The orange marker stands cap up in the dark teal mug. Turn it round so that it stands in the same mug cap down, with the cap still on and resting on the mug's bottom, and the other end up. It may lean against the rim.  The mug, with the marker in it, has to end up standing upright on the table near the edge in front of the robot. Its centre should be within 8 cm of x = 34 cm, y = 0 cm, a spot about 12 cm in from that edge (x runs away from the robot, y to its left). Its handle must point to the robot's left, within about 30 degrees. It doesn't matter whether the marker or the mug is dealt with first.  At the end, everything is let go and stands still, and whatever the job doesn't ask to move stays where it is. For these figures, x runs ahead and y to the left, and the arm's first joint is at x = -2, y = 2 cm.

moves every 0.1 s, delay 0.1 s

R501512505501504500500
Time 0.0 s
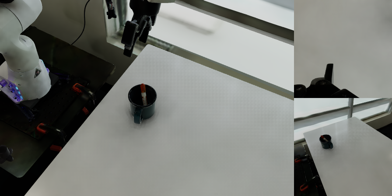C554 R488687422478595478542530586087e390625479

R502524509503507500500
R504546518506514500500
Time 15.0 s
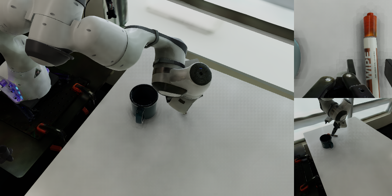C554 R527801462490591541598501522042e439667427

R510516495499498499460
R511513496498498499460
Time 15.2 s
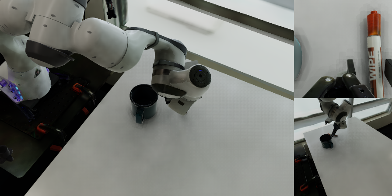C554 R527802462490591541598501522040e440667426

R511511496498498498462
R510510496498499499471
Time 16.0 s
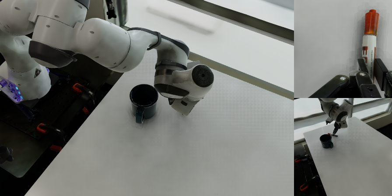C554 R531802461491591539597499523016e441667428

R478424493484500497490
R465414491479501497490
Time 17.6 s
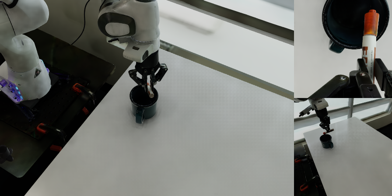C554 R498765449504599485597500524016e404627481

R491502498
R493501498
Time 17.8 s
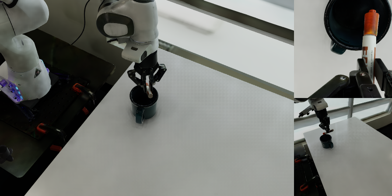C554 R497765449504599484597499524016e404627482

R496500497
R499499497
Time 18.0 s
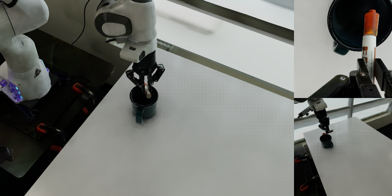C554 R496765449504599484597500524016e403627483

hold
hold
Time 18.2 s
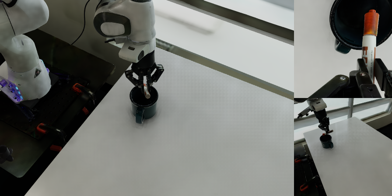C554 R495765448504598483597500524016e403627484

R502501501
R502501502
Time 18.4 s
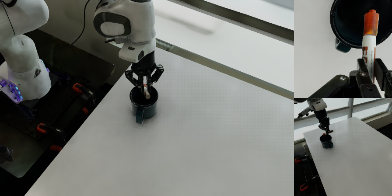C554 R495765448504598483597500524016e403627484

R502501502
R502501502
R502501501
R502501501
R502501501
R502506502496500499490
R502512503491500498490
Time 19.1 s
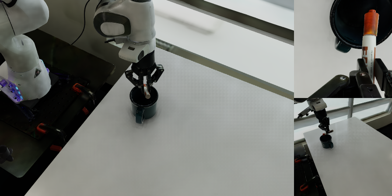C554 R495765448505598482597500524016e403627484

R501518503487501497490
R499522505486502496490
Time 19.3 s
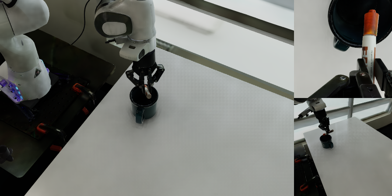C554 R496766448505597477597500525016e404627484

R498523505488502496490
R498523505490502496490
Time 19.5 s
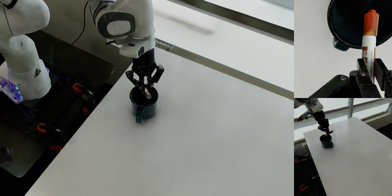C554 R496770449507594467597502526016e407627481

R499524505491502496490
R500526505492503497490
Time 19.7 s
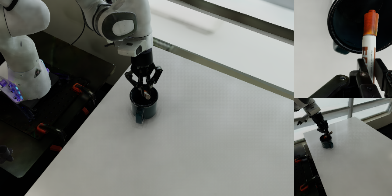C554 R495773449509592462596501526016e409628475

R503528507494503497490
R505532509496503498490
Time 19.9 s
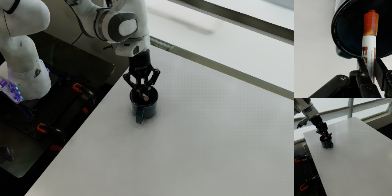C554 R494776450511590458597501526016e411629466

R504530508497503498490
R503528507498503499490
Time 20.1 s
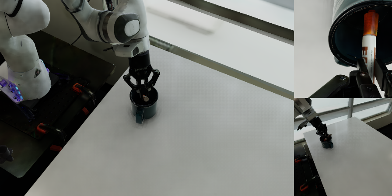C554 R494780452511589457597500525016e414631458

R503522504498502499490
R503517501497502499490
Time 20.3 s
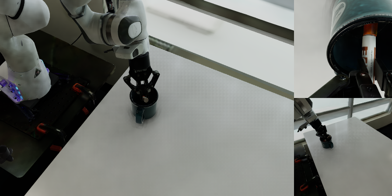C554 R494783453511590457597500525016e417633454

R503514498497501499490
R503512497496501499490
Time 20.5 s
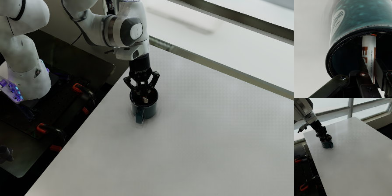C554 R494786454511590457597500525016e419635451

R503508496496501499490
R503506496496501499490
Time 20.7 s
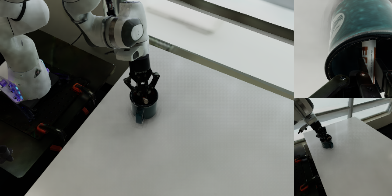C554 R494787454511590457597500525016e420636450

R503503495497501499514
R503502494496501499513
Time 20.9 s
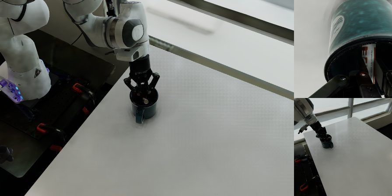C554 R494787455510590457597501525016e421637449

R501491499496501499513
R499480505496501499506
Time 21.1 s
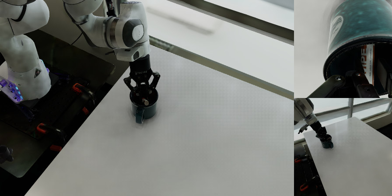C554 R494787455510590457597500525027e421637449

R492473507503504500500
R485467506510505502500
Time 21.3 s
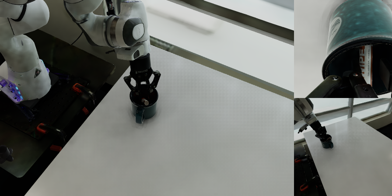C554 R495786457510590458597500523029e420636451

R480471497513505502507
R476479486512505502507
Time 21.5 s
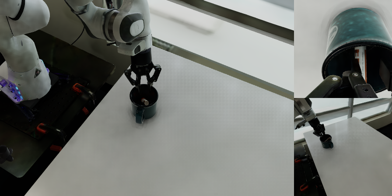C554 R494782461507594467598500520031e416633456

R474488480509505502505
R474492480508505502500e477491580
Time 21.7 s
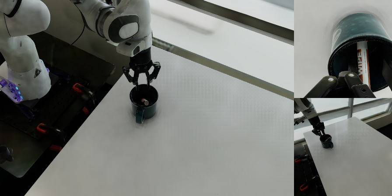C554 R491779461503598479599501515037e410629468

R477490482510505500500
R480488484512505499500
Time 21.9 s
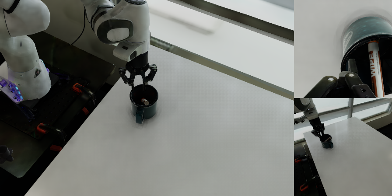C554 R487779460499599486599503511037e408627476

R483487487512504498500
R484489490511504499500
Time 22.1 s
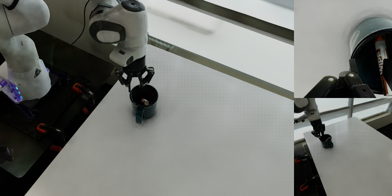C554 R485777458500600494600501508037e406627480

R486492493507502500500
R488495497503501501500
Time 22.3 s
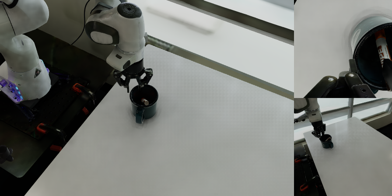C554 R484776457501600498600499507037e404627481

R490496499
R491497500
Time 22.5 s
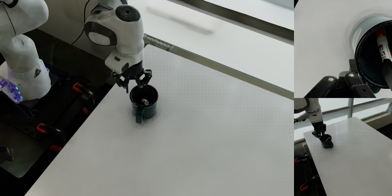C554 R484776457501600501600499506037e404627481

R491497499
R491497498
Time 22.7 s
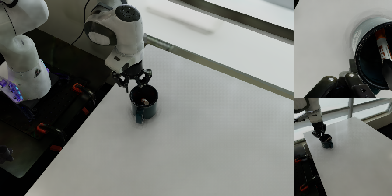C554 R484776457501600501600499506037e404627482

R492497498
R494497498
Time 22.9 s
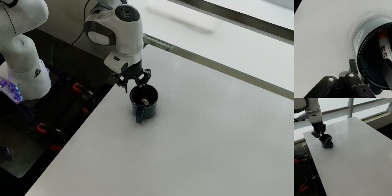C554 R482776457500600500600500506037e403626482

R496498499
R498499499
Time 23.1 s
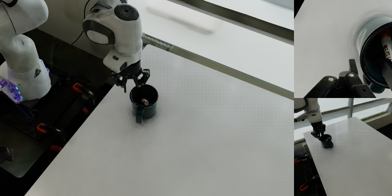C554 R482775457500600500600500506037e402626483

hold
hold
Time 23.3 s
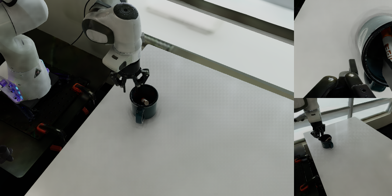C554 R481775456500600499600500506037e402626484

hold
R501501501
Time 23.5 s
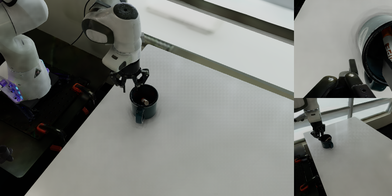C554 R481775456500600499600500506037e402626484

R501501501
R501501501
R501501501
R501501501
R501501501
R502511501
R502520501
R502528500
R504533500
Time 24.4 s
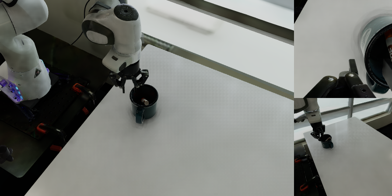C554 R480777456498600498600502507037e404627481

R506531502502501498500
R508527505503502497500
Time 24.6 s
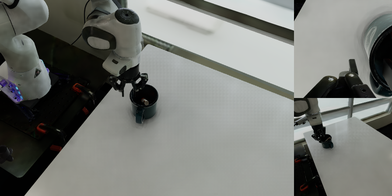C554 R480781455497600497600503508037e406627476

R510520506503502496500
R511515505502502496500
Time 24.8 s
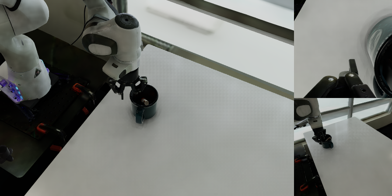C554 R479786455497600499600503508037e410628469

R512511504502502496500
R512510503501502496500
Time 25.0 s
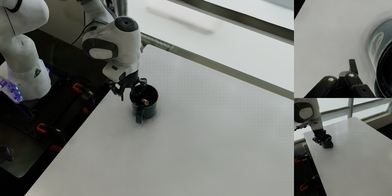C554 R479787455497600499600503508037e411629466

R512507504501501497500
R511504505501501497500
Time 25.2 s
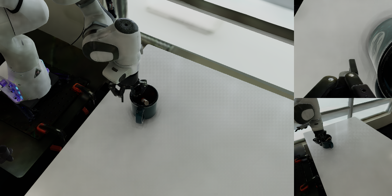C554 R479788455497600499600503508037e412629464

R512502506501501497463
R511501506501501496463
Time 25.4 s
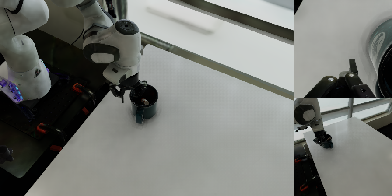C554 R479789455497600500600503508033e413630463

R510501505500501496466
R509501504500501497476
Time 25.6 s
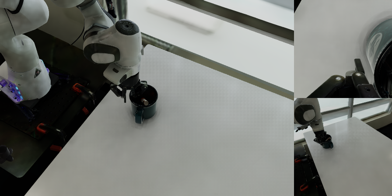C554 R480789455498600500600502508019e413630462

R506501504500501498485
R504501503501501499492
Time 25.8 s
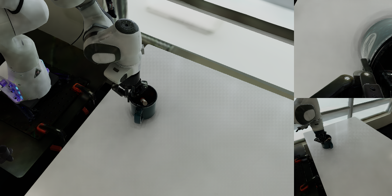C554 R481789456499600499600501507008e413630462

R503491502501501499492
R502480501501501500492
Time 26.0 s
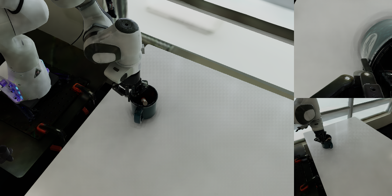C554 R481789456500600499600500506008e413630462

R501472500
R498467497
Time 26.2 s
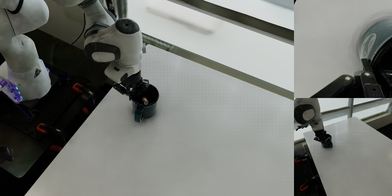C554 R483787458500600503600500504007e412629464

R495471492495497500492
R494477488494497500492
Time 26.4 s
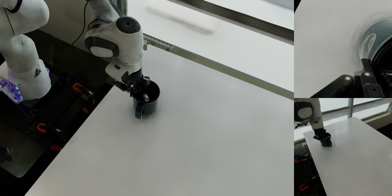C554 R483784459500600505600499504007e410628469

R493484488494497501492
R492489491495497501492
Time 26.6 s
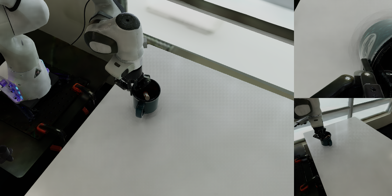C554 R483782458501600504600499504007e409628473

R493491494496497501492
R494492494496498501492
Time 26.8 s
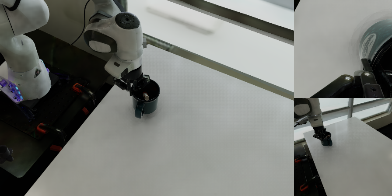C554 R483782458500600503600499505007e408627474

R496491494496498501493
R498492493496499500493
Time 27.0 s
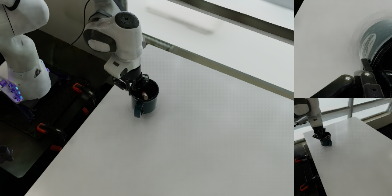C554 R482781458500600502600500506007e407627476

R500494492497500500492
R500496494
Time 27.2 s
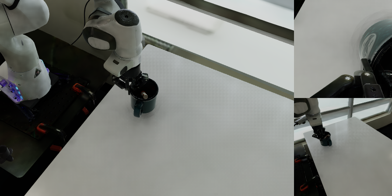C554 R482780458500600501600500507007e407627478

R501499496
hold
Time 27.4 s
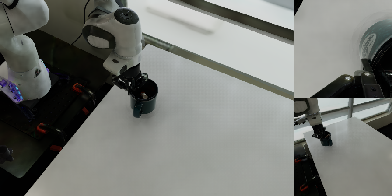C554 R481779456499600499600501506007e406627479

R502502501
R502502502
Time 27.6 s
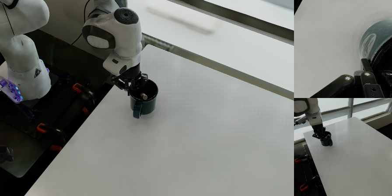C554 R481779456499600499600501506007e406627480

R502502503
R502502503
R502502503
R502502503
R502501502
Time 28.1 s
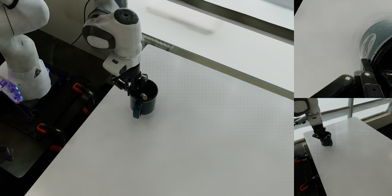C554 R481779456499600499600501506007e406627479

R503500501
R503500500
